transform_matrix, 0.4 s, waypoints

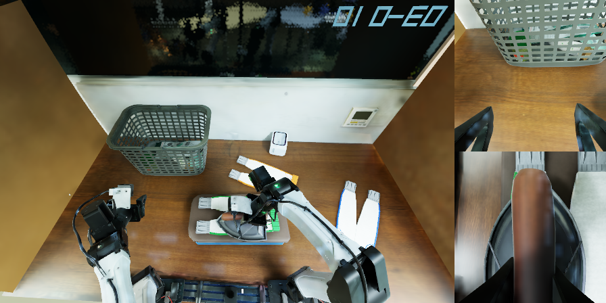R 210 -67 163, -1 45 -89, 100 -1 -1, 29. L 264 341 211, 88 8 -48, 4 -100 -8, 74. Camera -63 -19 862, 65 2 -76, 1 -100 -2
right matrix: 0.012 1.000 -0.006 0.210 0.894 -0.008 0.448 -0.067 0.448 -0.011 -0.894 0.163; gripper: 0.029
left matrix: 0.480 0.043 0.876 0.264 -0.052 -0.996 0.078 0.341 0.876 -0.083 -0.476 0.211; gripper: 0.074

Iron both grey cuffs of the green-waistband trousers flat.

right matrix: 0.009 1.000 -0.021 0.208 0.877 0.002 0.481 -0.061 0.481 -0.023 -0.876 0.168; gripper: 0.000
left matrix: 0.471 0.038 0.881 0.266 -0.062 -0.995 0.076 0.342 0.880 -0.091 -0.467 0.217; gripper: 0.072
